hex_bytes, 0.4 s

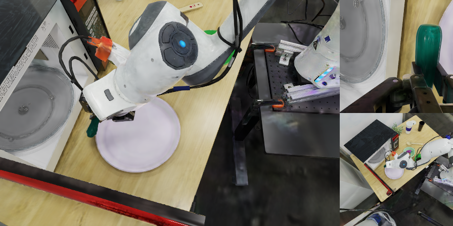R -187 523 258, -58 81 8, 80 59 -9, 19. Camera 637, 0 89 45, 100 0 0

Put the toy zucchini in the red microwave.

85E61C8F6A5A8A6A30FFF
